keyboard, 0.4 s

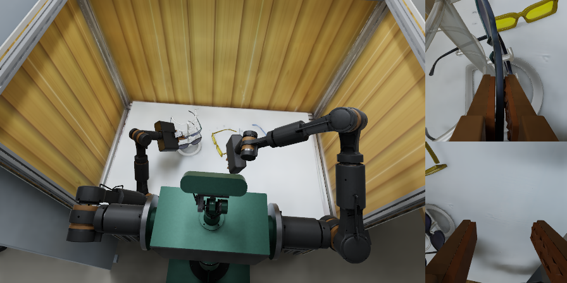R 92 991 500, -20 97 10, 9 12 -99, 31. L -134 1061 679, 64 67 38, 24 29 -93, 5. Camera 1198, 2 85 53, 100 -2 0

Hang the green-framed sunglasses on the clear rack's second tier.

L> a1 f14 i2 j1 x3
